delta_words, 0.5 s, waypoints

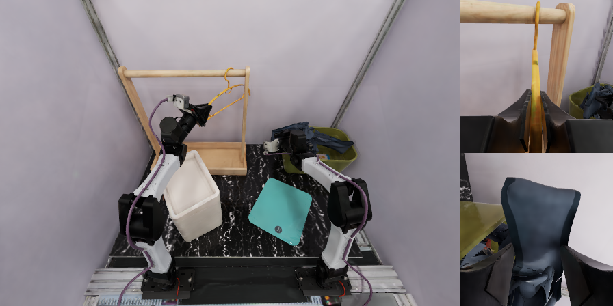R 284 618 705, -19 31 93, -14 -95 29, 55. L -94 392 634, 54 -42 73, 79 -6 -62, 11. Camera 869, -1 73 69, 100 1 0

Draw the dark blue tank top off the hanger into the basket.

R right 2 up 8 near 1 tipaway 1 cw 1 close 17 L close 11
